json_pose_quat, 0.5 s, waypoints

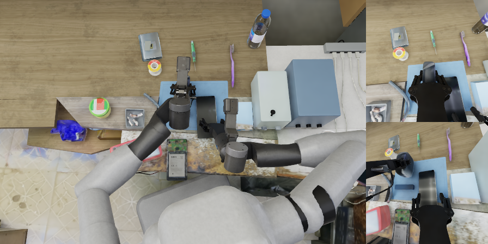R 338 -183 50, 64 -7 -76, -33 -92 -19, 64. L 496 -133 65, 58 -27 -77, -43 -90 0, 39. Camera 94 22 1142, 25 -9 -96, -35 -93 0
{"right": {"position": [0.338, -0.183, 0.050], "rotation": [0.032, -0.919, 0.194, -0.342], "gripper": 0.064}, "left": {"position": [0.496, -0.133, 0.065], "rotation": [0.073, 0.917, -0.206, 0.332], "gripper": 0.039}}

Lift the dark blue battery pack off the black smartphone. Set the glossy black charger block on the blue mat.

{"right": {"rotation": [0.032, -0.919, 0.193, -0.343], "gripper": 0.066}, "left": {"position": [0.498, -0.133, 0.055], "rotation": [0.072, 0.917, -0.206, 0.334], "gripper": 0.060}}
